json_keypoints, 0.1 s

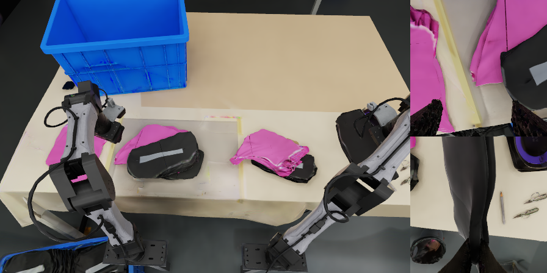R 315 -540 249, 20 -20 -96, 25 -93 25, 9. L 360 352 160, 18 4 -98, -30 -95 -9, 64. Camera -91 -5 914, 52 2 -85, 4 -100 0
{"right": {"points": [290.7, -515.6, 364.4, 311.4, -526.7, 245.8, 318.7, -553.6, 253.1]}, "left": {"points": [338.6, 346.7, 278.1, 347.3, 311.9, 156.2, 372.1, 391.5, 164.0]}}

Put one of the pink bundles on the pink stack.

{"right": {"points": [290.7, -515.6, 364.4, 312.5, -530.8, 247.0, 317.6, -549.4, 252.0]}, "left": {"points": [332.2, 281.2, 291.9, 343.8, 236.1, 173.0, 366.1, 320.8, 175.3]}}
